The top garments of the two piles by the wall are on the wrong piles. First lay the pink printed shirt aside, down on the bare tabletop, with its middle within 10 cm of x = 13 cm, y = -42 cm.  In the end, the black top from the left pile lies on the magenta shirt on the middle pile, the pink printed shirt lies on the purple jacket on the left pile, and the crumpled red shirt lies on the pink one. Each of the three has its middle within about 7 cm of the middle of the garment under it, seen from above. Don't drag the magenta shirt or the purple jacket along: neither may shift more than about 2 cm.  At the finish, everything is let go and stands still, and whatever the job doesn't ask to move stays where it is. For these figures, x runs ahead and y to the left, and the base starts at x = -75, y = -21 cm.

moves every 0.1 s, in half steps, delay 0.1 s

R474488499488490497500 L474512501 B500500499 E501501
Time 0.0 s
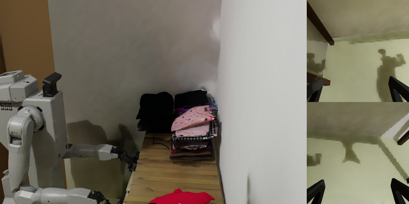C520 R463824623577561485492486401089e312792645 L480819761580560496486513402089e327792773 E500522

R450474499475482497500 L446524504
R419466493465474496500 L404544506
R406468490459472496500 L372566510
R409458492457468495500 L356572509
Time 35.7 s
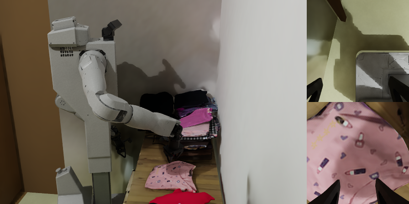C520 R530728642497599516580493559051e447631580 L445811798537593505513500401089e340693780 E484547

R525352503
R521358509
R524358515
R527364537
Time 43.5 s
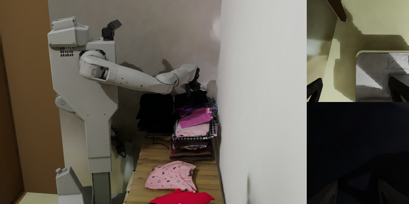C520 R572691807499597526584487552054e515641701 L444811799537593505514500401089e340693780 E484547

R501520504
R501518504500502500460
R499516504500502500460
R500520498498500498460
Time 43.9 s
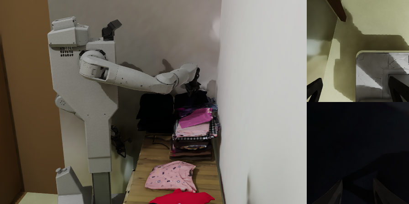C520 R572691808498596527584487552021e514641702 L445811799537593505513500401089e340693780 E484547

R503520495497500496478
R508518497499502496490
R508516499499502496490
R506516499499502496490
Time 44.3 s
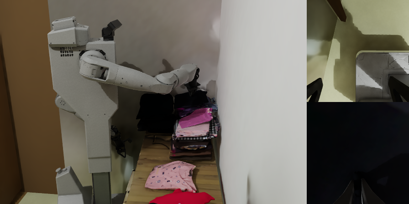C520 R571692808498596526584487553010e515641701 L445811799537593505513500401089e340693780 E484547

R506514499
R508514497
R506514499
R506514499
R506514499
R506514499
R506514499
R506514499
R506514499
R506514499
R506514499
R506514501
R506514499
R506514499
R506514499
R506514499
R506514499
R506514499
R506514499
R506514499
R506514499
R506514499
R506514499
R506514499
R506514499
R504480497
R500444498
R497408496
R494384497
R493372495
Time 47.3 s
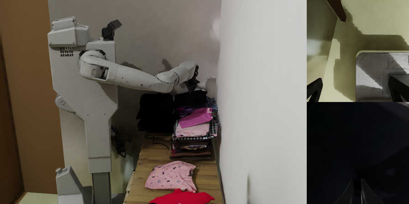C520 R570684807499597525584488552009e516638700 L445811799537593505513500401089e340693780 E484547

R495374495
R492386469
R490398445501500496491
R495432404499500494491
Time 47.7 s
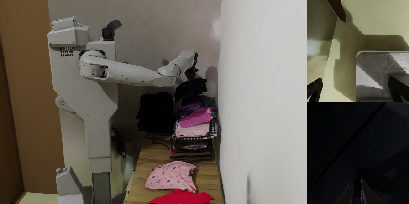C520 R566660803500597525583486553009e520628692 L444811799537593505514500401089e340693780 E484547

R503462374499500492491e512468367
R501486359499500492491e504476352
R502490348499500492491e493480346
R497490343499500490491e483486343
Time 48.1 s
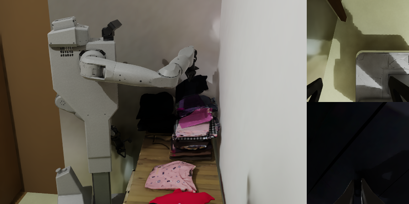C520 R565657785503597524582484554009e521624674 L444811799537593505514500401089e340693780 E484547

R494488337499498490491e474484338
R493490329499498490491e463484333
R494490321499498490491e453484331
R493494317500498488491e441488330
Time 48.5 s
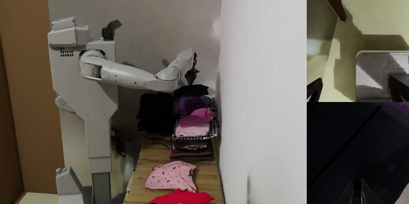C520 R564657760507597523581481556009e517623649 L444811799537593505514500401089e340693780 E484547

R493498313500498488491e430490330
R492524325499498490491e426500345
R492548340499498492491e423512361
R496580379e436530400
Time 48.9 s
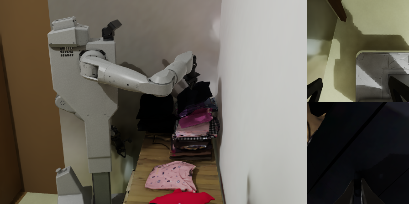C520 R564658740512596524579476557009e510623632 L444811799537593505514500401089e340693780 E484547

R499604421e451542436
R499600464
R496576501
R498550512
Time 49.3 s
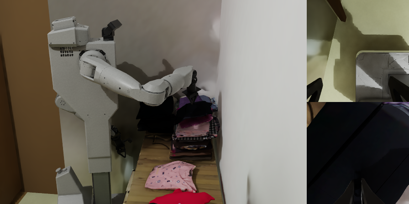C520 R563678724512597522580477556009e501630619 L445811798537593505513500401089e340693780 E484547

R506534511
R505540503
R504546499
R500542502
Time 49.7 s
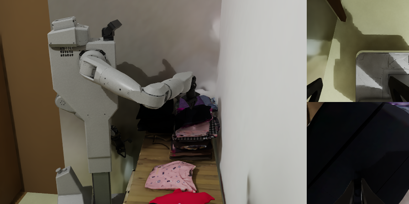C520 R564686726513596524579475557009e501634620 L445811798537593505513500401089e340693780 E484547

R501534504
R499518504
R501504504
R501498504
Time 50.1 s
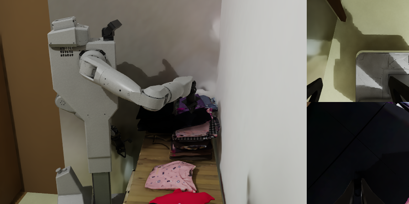C520 R564692726513596523579475557009e500637621 L445811798537593505513500401089e340693780 E484547

R501498504
R501496504
R501496504
R498498502
R498498502
R500496502
R498496502
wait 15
R502496500500500500523
R502496500500502500523
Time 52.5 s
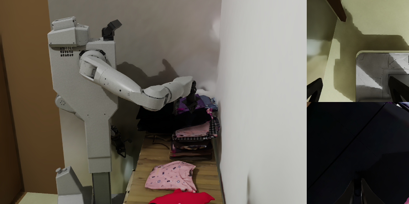C520 R564692726513596523579475557013e500637621 L445811798537593505513500401089e340693780 E484547

R500496500500500500518
hold
hold
hold
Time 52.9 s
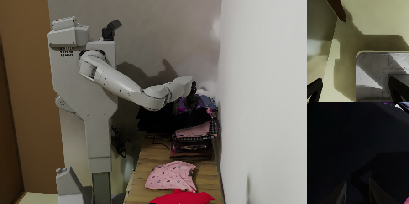C520 R564692726514596524579475557030e500637621 L445811798537593505513500401089e340693780 E484547

hold
R497468492500500500511
R494440487500500500511
R484416460500502500520
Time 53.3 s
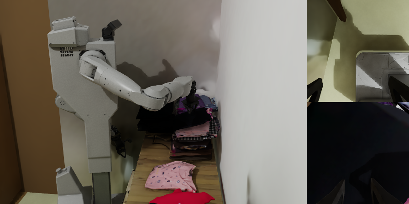C520 R562690726512597523578477558040e499635619 L445811798537593505513500401089e340693780 E484547

R486398431500504498515
R475434396498506500508
R483474422
R474498413499504504500
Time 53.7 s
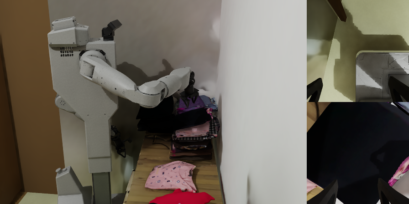C520 R560675715514596524579475556054e495629611 L444811799537593505514500401089e340693780 E484547

R474506441
R467502424499502504500
R479498438
R470500417497504505500e441494450
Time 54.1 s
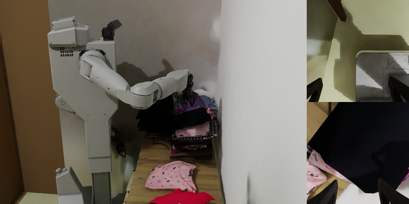C520 R554676700512597522580477555054e485627600 L444811799537593505514500401089e340693780 E484547

R477498439499504504500e457498466
R467504424499504506500
R477504439
R470500417497504505500
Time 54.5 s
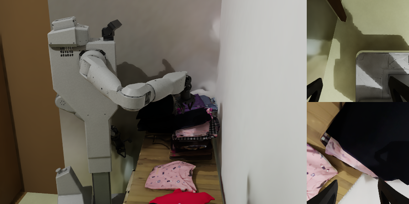C520 R550676689510597522582480554054e476626594 L444811799537593505514500401089e340693780 E484547

R479498438
R469500421499504504500
R478500440
R469500419499504504500
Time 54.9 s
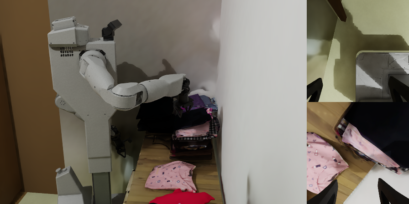C520 R545677674507598520583483553054e465622586 L444811799537593505514500401089e340693780 E484547

R479496438
R469506417497504505500
R461514392497506505500
R454536383497506506500
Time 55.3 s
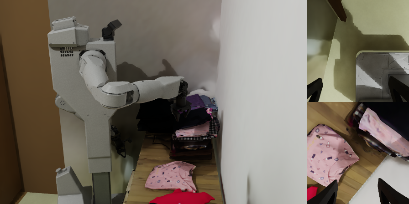C520 R540678660506598519584485553054e453619580 L444811799537593505514500401089e340693780 E484547

R453556379495510509500
R462576410497506506500
R473584435
R478594459
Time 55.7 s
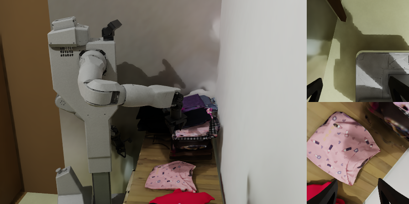C520 R532690643503598518586488549054e441615576 L445811798537593505513500401089e340693780 E484547

R482598470
R488602484
R491604495
R492604503
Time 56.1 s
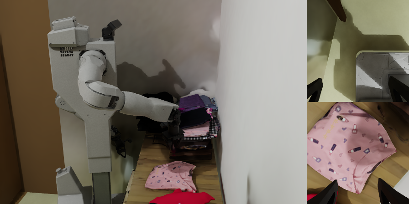C520 R530710637503598518587488549054e440618576 L445811798537593505513500401089e340693780 E484547

R492604503
R492594503
R494582501
R496558503e509532509
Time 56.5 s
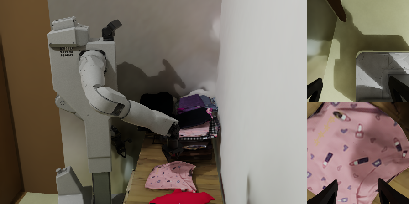C520 R529730637503598518587489549054e445624578 L445811798537593505513500401089e340693780 E484547

R498540500e505526507
R494526499e499516504
R487522496
R489512495
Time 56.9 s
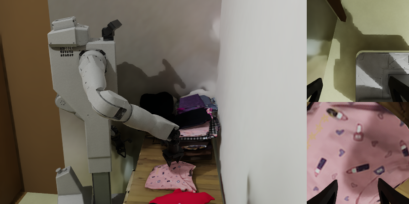C520 R529737638503598518587489549054e447628580 L445811798537593505513500401089e340693780 E484547

R496502499
hold
hold
R502496498
R502496500
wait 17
R500502502500498500500
R503508504500496500500
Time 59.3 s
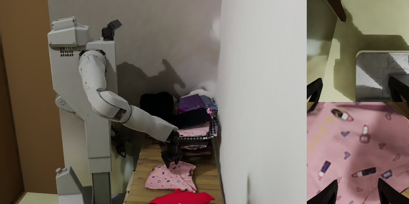C520 R528738637502598517586489549054e447629580 L445811798537593505513500401089e340693780 E484547

R505510507500494500500
R503510510500494500500
R503510510502494500500
R501508508
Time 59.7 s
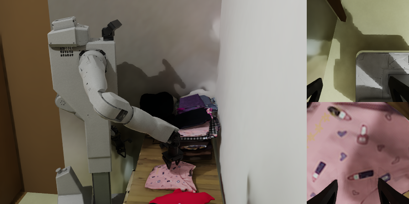C520 R530740639502598518584489553054e449630581 L445811798537593505513500401089e340693780 E484547

R500510502
R498512502
R496514503
R495514505
